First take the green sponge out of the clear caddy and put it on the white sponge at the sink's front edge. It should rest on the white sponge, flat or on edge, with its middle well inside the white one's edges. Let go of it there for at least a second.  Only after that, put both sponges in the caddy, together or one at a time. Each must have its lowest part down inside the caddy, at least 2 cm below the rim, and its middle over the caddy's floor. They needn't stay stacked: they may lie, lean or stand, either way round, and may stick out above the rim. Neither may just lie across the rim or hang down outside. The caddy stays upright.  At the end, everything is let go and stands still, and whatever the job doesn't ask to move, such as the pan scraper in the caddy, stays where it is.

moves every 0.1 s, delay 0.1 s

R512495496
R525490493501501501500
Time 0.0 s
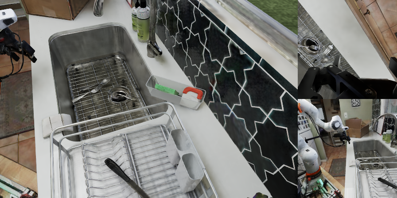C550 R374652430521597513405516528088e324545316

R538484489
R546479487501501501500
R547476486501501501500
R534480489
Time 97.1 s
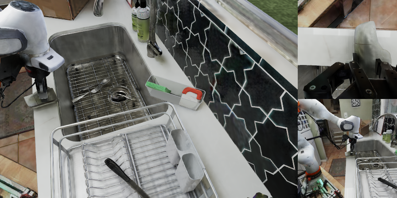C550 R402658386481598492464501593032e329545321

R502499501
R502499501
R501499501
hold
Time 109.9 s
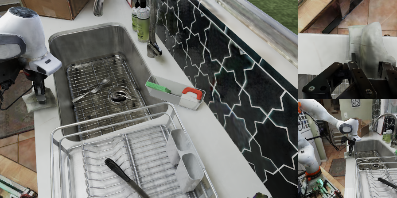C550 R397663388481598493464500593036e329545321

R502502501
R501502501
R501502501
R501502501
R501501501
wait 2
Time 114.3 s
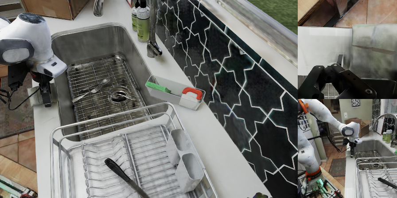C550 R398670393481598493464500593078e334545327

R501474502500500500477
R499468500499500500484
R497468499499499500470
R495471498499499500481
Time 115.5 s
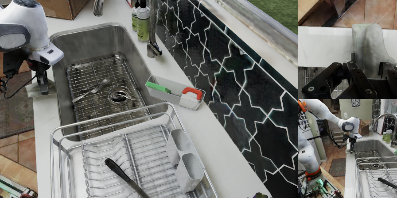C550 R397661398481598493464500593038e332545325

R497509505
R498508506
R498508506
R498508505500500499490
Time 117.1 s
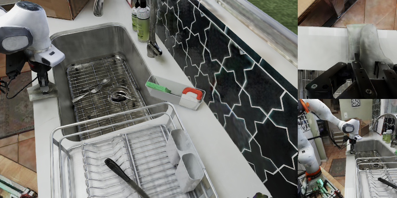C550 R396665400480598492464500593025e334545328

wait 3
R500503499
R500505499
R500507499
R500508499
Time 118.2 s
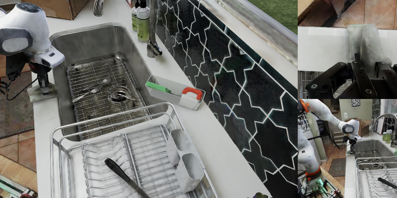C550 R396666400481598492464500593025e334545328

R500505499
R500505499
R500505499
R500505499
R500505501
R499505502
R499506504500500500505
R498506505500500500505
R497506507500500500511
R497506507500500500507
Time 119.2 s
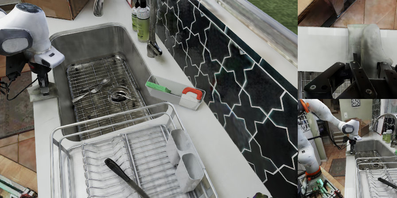C550 R395666400481598493464500593031e334545328

R497506508500500500513
R497505508500500500507
R497506509500500501513
R497506508499500501506
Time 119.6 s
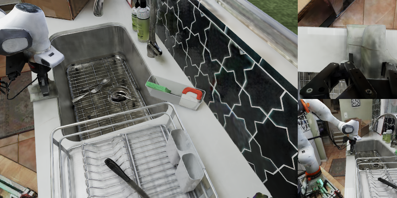C550 R395667401481598493464500593045e334545329

R496506509499500501512
R496506511499500501507
R495506512500499501514
R495507513500499501510
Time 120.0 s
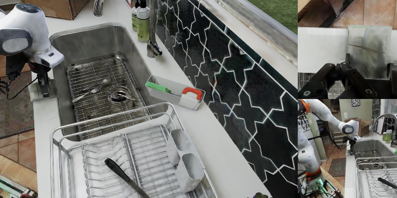C550 R394667402481598493464500593057e335545329

R496505512500499501514
R498502510500500500507
R499499508500500500506
R499497508
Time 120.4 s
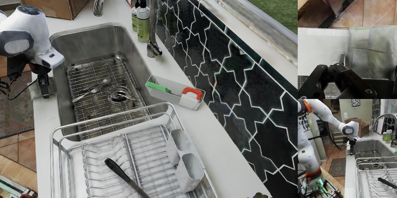C550 R393670403481598492464500593073e336545331

R499497507
R499496507
R500496507
R501497505
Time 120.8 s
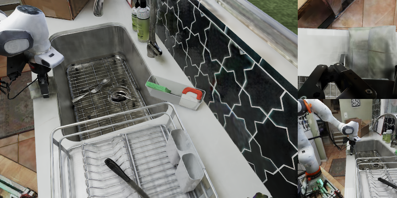C550 R393670404481598492464500593072e336546331

R502498503
hold
hold
hold
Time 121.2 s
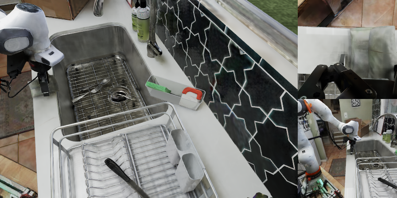C550 R393669406481598493464500593072e336546331

hold
R499500498
R499499498
R499499498
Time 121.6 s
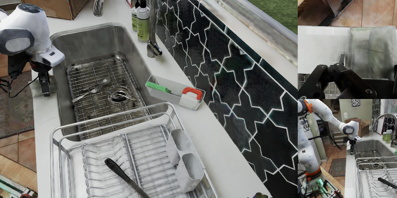C550 R394669405481598493464500593072e336546332

R499499499
hold
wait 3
R500496498493499498500
R501493496487499495500
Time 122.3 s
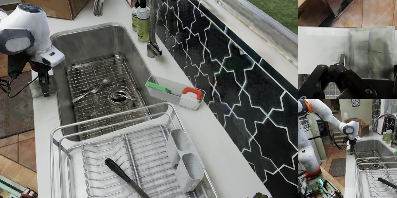C550 R393669405480598492464500593072e337546332

R503489498482500492491
R504489501480500491491
R503493506484500492481
R504497509489500494488
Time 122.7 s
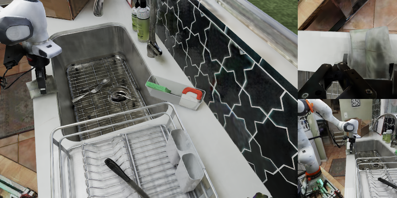C550 R392665404485596478464516592062e337546334

R504501510495500496480
R504503509499501498489
R503505507508501501490
R502507507515501504500
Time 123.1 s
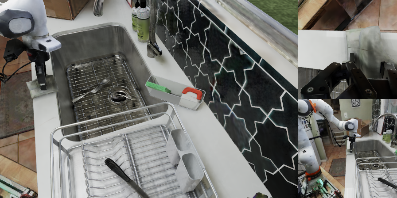C550 R392665407487596474464520591041e339547336

R502510507521500507500
R502511502524500507500
R501508497519499504500
R500507494513499501500
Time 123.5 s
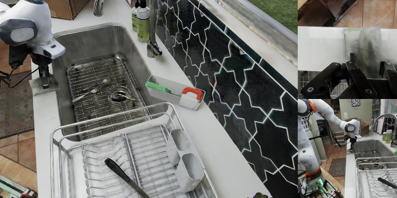C550 R392667411478597491465501594040e339546335

R499510494509499499500
R498512495506499499500
R498514495504499499500
R498514495503499498500
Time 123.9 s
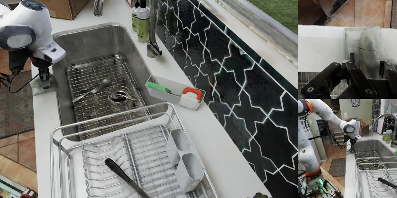C550 R392666411476597498465493593041e337546332

R498514495502499498500
R498514495
R498514495
R498514495
R498514495
R498514495
R498514495
R498517495
R497520494
R497522494
R496522495
R496522497
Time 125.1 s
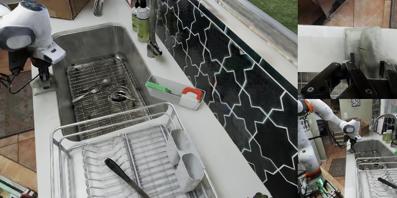C550 R392666411476597499465492593041e337546332

R495522498502499499509
R495523499502499499509
R494523500502499499512
R494524501501499499505
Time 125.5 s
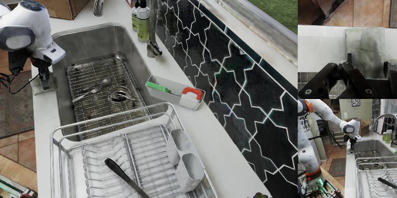C550 R392666411476597500465492593050e337546332

R493524501501499499510
R493524502501499499506
R493523502501499499505
R494520502
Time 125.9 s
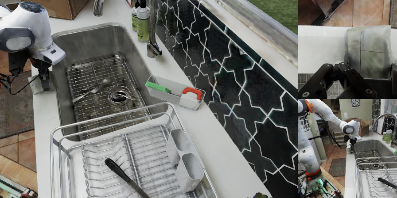C550 R392668411476597500465492593060e337546332

R496514501
R497514500
R497514500
R497514500
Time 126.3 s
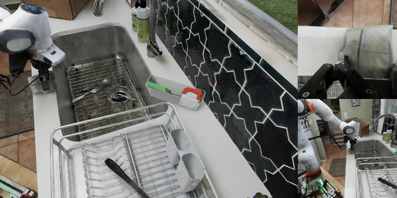C550 R391669412476597500465492593060e338546333

R497514500
R497514500
R495514503
R494515506
R493516507501499499511
R493516509501499499511
R493516509501499499518
R495514508501500499511
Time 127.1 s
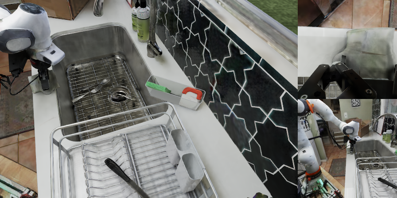C550 R390669413476597500464492593068e338546333

R495513509501500499520
R495511509500500499520
R495507508500500499520
R496503507500501499520
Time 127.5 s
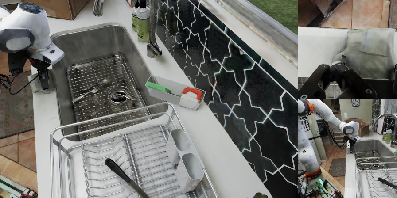C550 R389669414477597500463491593068e338546333

R497503506500501499520
R498503505500501499520
R499503504500501499520
R499504503500502499520
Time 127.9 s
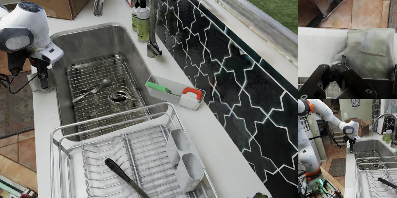C550 R389669415477597500463491592068e337546334

R499504503500502499520
R499504503500502499520
R499504503500501499520
R500504502500501499520
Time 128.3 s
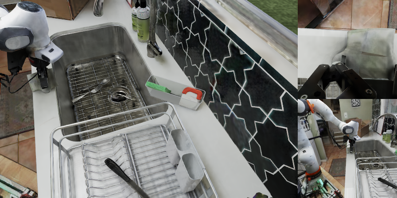C550 R388669415477597500463492593068e337546334

R501503501500501499520
R502503500500500499520
R502502499500500500520
R502502498500500500520
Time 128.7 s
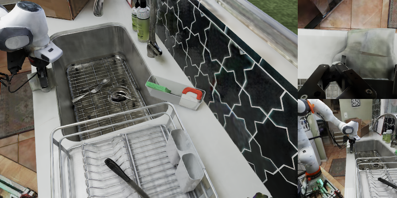C550 R388669416477597500464492593068e337546334

R502502498500500500520
R502500498500500500520
R502498498500500500520
R502496498500500500520
R502494498500500500520
R502494498500500500520
R502494498500500500520
R502494498500500500520
R502495498500500500520
R501495498500500500520
R500495498500499500520
R499496498500499500520
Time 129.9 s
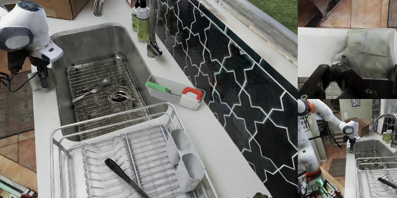C550 R389669416478597500465491593068e337546334

R498496498500499500520
R498497498500499500520
R498498498500499500520
R499498498500499500520
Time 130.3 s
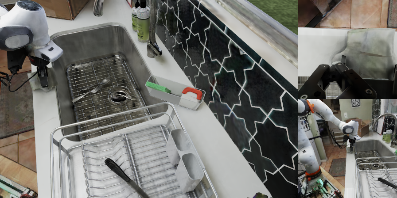C550 R389668416478597500465491593068e337546334

R499499498500499500520
R500500498500499500520
R500501499500499500520
R500501499500499500519
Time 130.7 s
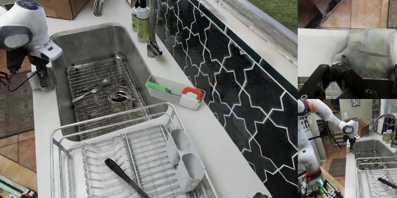C550 R388667416477597500464491593068e337546333

R500501499500500500519
R500501499500500500520
R500501499500500500519
R500501499500500500519
R500501499500500500520
R500501499500500500519
R500501499500500500519
R500501499500500500519
R501501500500500500519
R501501500500500500519
R501500500500500500519
R501497500500500500496
R502494500
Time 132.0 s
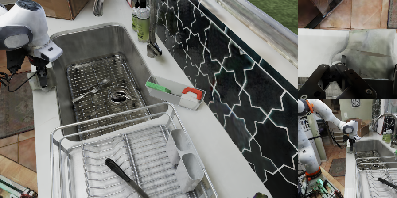C550 R388668415477597500464491593068e337546333

R500491501500500500493
R499487502
R498487505500500500485
R498488507500500500489
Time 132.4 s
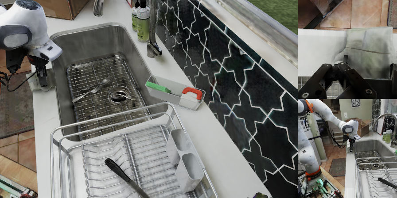C550 R388666415477597500464491593061e336546333

R498490510500500500481
R497492512499500500490
R496493514499501500481
R496494515499501500490
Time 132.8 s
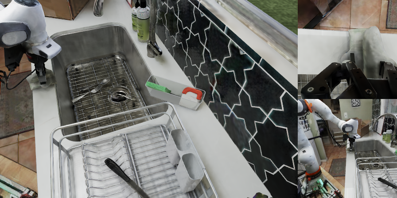C550 R388664416478597501463491592040e336546332

R496494515499501500481
R496495516499502500489
R496496514499502500491
R497498512
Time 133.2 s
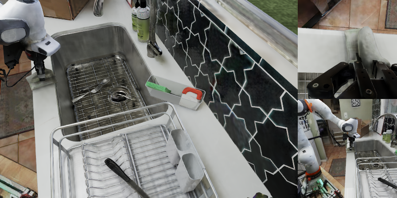C550 R387663418478598501462490592019e335546332

R498499510
R499499509498503501500
R499499509498503501500
R499499509498502501500
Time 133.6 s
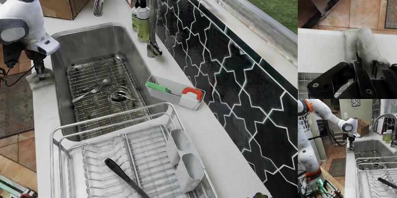C550 R387663419478598501462491592019e335546332

R500500508
R500501506
R501502503
R501502501
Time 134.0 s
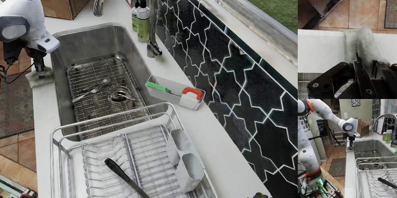C550 R386662421477597500464491593019e336546333

hold
R501499498
R501499498
R501499498
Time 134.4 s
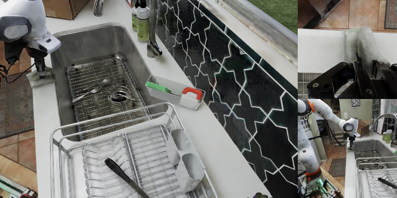C550 R386663421477597500464492593019e337546334

R500499498
R500499498
R500499498
R500499498
R500499498
R500499498
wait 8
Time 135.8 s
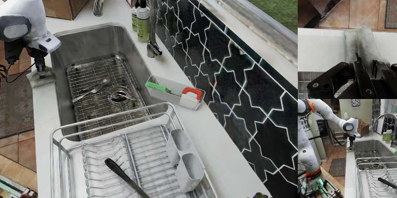C550 R387663421477597500464492593019e337546334

hold
hold
hold
hold
hold
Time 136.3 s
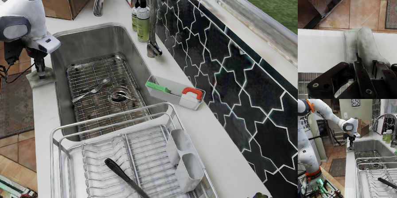C550 R386663421477597500464492593019e337546334

hold
R500500501501500500508
R500500501501500500508
R500500501501500500506
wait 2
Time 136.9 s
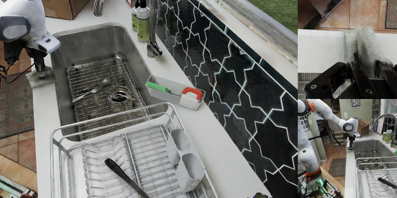C550 R386663420477597500464492593028e336546334

hold
hold
hold
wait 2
R500497501
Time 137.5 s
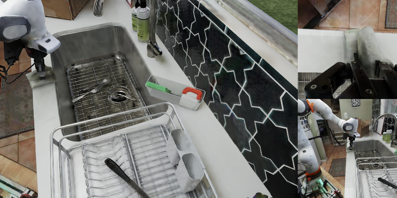C550 R387663420478597500464492593028e336546334

R500493501
R499490501
R499487501
R498489501
